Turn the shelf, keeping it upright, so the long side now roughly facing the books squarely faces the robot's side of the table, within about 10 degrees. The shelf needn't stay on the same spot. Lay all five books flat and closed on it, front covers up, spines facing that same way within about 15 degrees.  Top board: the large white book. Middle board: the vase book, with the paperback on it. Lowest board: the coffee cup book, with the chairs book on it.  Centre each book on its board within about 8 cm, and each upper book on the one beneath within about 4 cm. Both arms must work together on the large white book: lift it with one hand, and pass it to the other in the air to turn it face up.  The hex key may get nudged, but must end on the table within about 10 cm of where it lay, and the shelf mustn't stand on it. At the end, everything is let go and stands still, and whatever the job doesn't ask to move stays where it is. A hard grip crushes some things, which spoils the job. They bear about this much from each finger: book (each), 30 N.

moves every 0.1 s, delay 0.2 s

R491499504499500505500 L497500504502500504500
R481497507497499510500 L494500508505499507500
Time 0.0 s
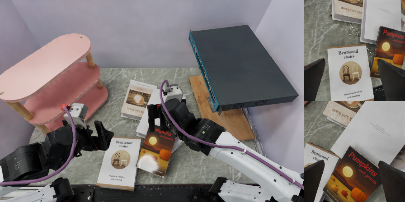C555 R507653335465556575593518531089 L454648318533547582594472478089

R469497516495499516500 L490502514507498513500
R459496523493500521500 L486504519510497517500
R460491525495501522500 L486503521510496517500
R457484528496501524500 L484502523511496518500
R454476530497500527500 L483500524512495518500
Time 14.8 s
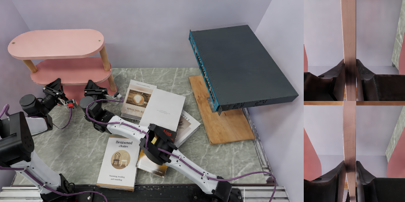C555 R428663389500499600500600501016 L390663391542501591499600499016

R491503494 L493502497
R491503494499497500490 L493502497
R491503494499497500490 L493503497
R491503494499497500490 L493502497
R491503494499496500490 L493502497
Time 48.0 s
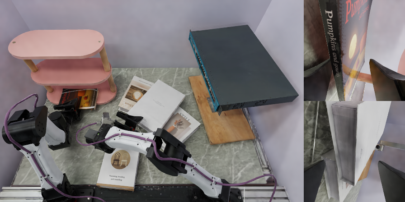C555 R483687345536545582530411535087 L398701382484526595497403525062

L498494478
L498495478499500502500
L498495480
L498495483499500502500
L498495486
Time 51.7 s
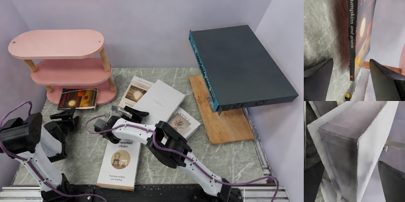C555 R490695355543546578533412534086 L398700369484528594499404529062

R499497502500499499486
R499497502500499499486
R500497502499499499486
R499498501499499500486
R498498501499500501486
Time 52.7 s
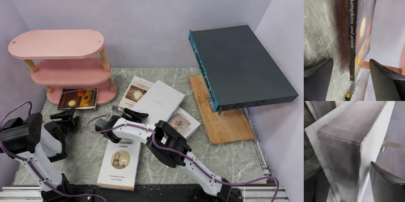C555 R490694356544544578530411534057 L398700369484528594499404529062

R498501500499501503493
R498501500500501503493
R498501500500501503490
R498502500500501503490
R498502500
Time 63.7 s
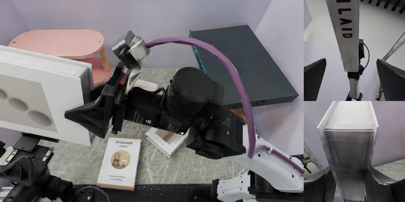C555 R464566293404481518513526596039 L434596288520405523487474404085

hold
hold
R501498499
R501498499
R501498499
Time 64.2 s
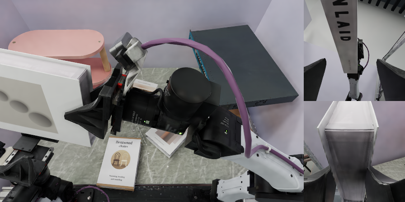C555 R464567293403482518513526596039 L434596288520405523487474404085

R501498499
R501498499
R501498499
R501498499
R500495499500499503490 L500497502499499500500
R499492498499499506490 L501493504499498500500
R498495497499498506490 L503482507
R497497498499499505490 L504474510
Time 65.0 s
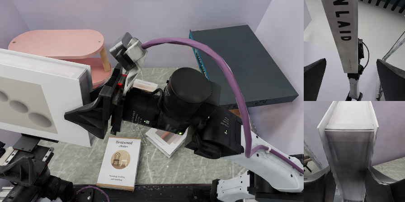C555 R464567293403482518513527595039 L434596288520405522488475404085

R499497497499499504490 L504478514497497500500
R502493497500499504490 L505482519495497500500
R504491498501499505490 L505487517495498501500
R504493499501500504490 L504485515496498500500
R504494499501500503490 L504487516496498501500
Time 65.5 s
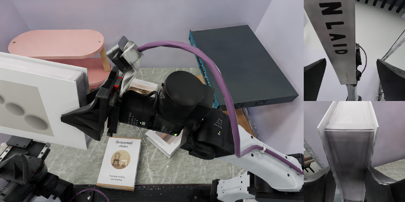C555 R462568292403481517511529595039 L435587287520404519487478403085

R505493499501500503490 L504490515495499501500
R505492499501500503490 L504494514495499501500
R504493499501500503490 L504494512496500500500
R503496500 L504493511496500500500
L504492512497501500500
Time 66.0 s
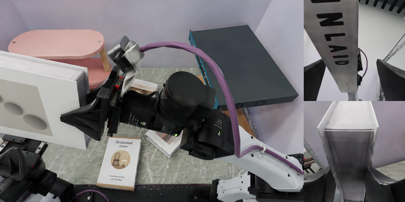C555 R463567292404478517510529595039 L436583288520404519488478403085

R498503501 L503493511497500500500
R497504501 L502496510497500500493
R497504501 L501498508497500500493
R497504501 L501499507497500500486
R497504501 L501499507497500500486
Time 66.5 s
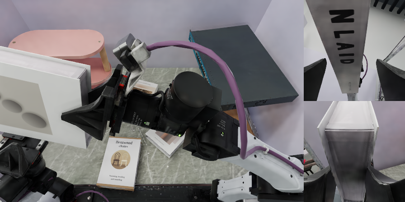C555 R463565291404476517509528595039 L436581289520404520487477404079

R498504501 L501499507497500500486
R498503501 L501499507497500500486
R498503501 L501499506498500500486
R498503501 L501500506498500500486
R498503501 L501501505498500500486
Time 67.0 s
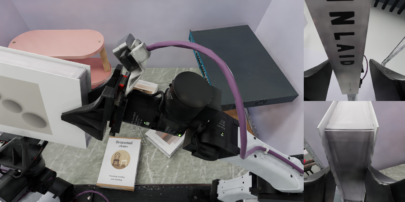C555 R463566291404476517510528595039 L436580290520404521487476404055

R498503501 L500501503499500500486
R498502501 L500500500500500500486
R499502501 L500500499500500500486
R499502500 L500500499500500500486
R499502500 L500500500500500500486
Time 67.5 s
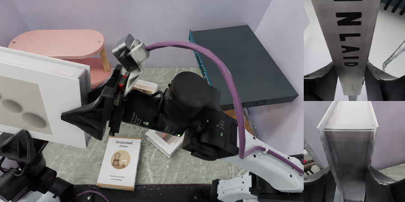C555 R463566292404477517510529595038 L437580291520405522487475404038

L500500500500500500493
L500500500500500500493
L500500500500500500493
hold
hold
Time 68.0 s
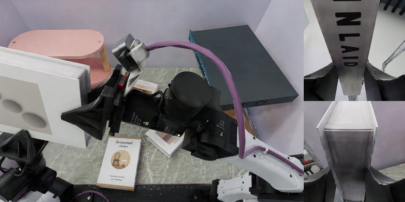C555 R463566292404477517510528595038 L437580291520405522487475404038

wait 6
R500501500500500499514
hold
R504502499500500499514
R509502498 L499500498
R524503497500501500515 L499499497
R536507495501501500513 L499499497
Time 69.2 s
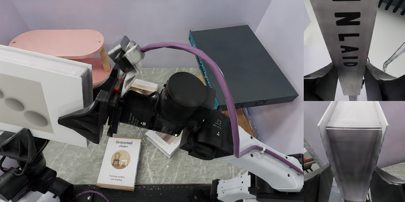C555 R462567292404479516509529595053 L437581292520405524487473404039

R543515500504502496516 L496501505497499499490
R545518505507504493508 L494504513492498498490
R535525517511507488506 L487507524486495496490
R523538525513508483500 L481509530482493494490
R510539523511507483500 L482509526484494494490
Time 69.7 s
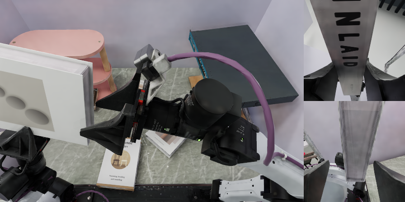C555 R473571291403481516511526596073 L437581294520406527489471405039

R506546526510506480500 L482510527483494494490
R507546525511506480500 L483512528482494495490
R508540524511505482500 L484510524484495496490
R508542526511505481496 L483509524484494496490
R508543527511504480500 L485508523484496497490
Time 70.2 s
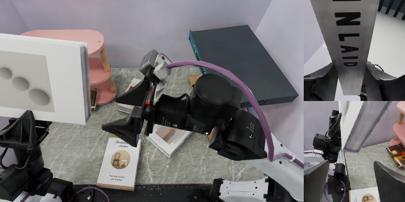C555 R478583300403499523523510597073 L430586306511414550500449414039

R508541526510503481500 L487506518486497497490
R507543528510502480491 L488506518485498498490
R507543528510502480493 L490506517485499498490
R507540527509501481494 L493505514486500499490
R508541528509501481491 L494505514486501499490
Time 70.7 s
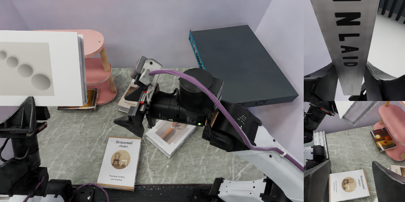C555 R480596310405517528527495596062 L424590317503428569505431427039

R509540529509500481493 L495507515485502499490
R509538528509499481493 L495506515486502500490
R508539529509498481490 L495507515485502499490
R508539530509497481493 L496508516485503499490
R509536530509497482494 L496507514485503498490
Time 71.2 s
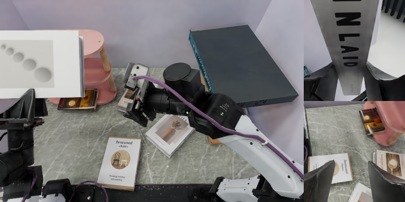C555 R482611321412536530525482595051 L420594324500444583508418444039

R510534531509496482490 L495505512486503498490
R510532530509495483493 L495504511486503498490
R509531531509494483493 L495503510487503498490
R508518522508495488500 L499499505492503498490
R508517521508494489493 L500499504492503498490
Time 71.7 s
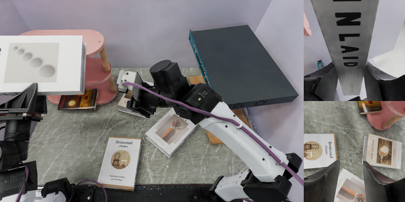C555 R484628334422555530517472595038 L416600331498465594506407465039

R509517522508493489491 L499498504492503498490
R510522528509493487493 L496495504491503499490
R508518524507494489500 L496493503494502499490
R508522523506493488491 L498494503493503499490
R510521523506492488493 L501495503493505499490
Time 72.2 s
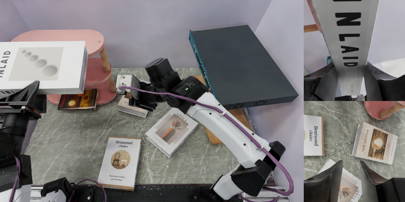C555 R485639343429565528506466594028 L413603336497482598502402482039

R511523528507491487493 L499492504492505500490
R511519523506493489500 L499490502495504501490
R511522522506492488493 L500490503495504501490
R512523521506491488493 L501489503496505502490
R514525526506490486493 L500486504496505503490
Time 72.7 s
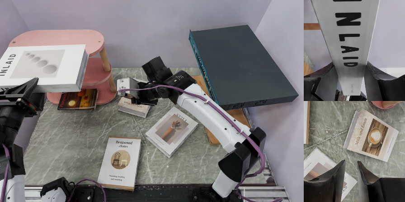C555 R488650352437574525493464593018 L412606339500498600497400498039

R514520523505492488500 L499485502498504504490
R515523523505492487494 L500484501501503504490
R518525521505491487495 L500482499503503504490
R519527524505489485500 L500478500505502505490
R517521520504492488500 L500476499507502506490
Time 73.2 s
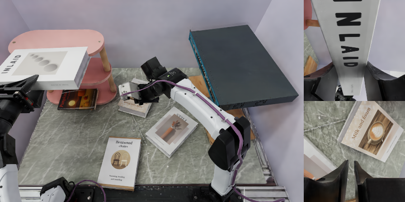C555 R490661360445581520479463590005 L410606342503508600495400508039

R519523520504491487495 L501479498507502506490
R521525518503490486495 L502482496507502505490
R523528521503488485500 L503481495508501505490
R520522517503491487500 L503480495508501505490
R523525514501490486500 L503480495508501505490
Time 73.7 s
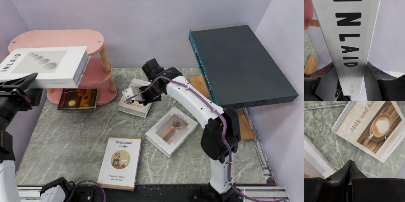C555 R495672368454587516464465587000 L409605343503509600495401509039

R525525513501489485500 L502482496507501505490
R527527515501488484500 L502484498507501505490
R533534515499488483500 L501488499505500504490
R536536512498487482500 L501493500503500502490
R535532510497487482500 L500497499
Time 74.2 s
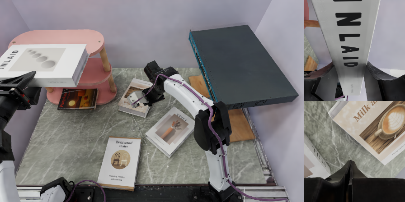C555 R501685374466593511450472582000 L410602342504505600498400505039

R526518506499490487500
R524514504498491488500
R523511501498492489500
R524512500497493489500
R524514499496494490500
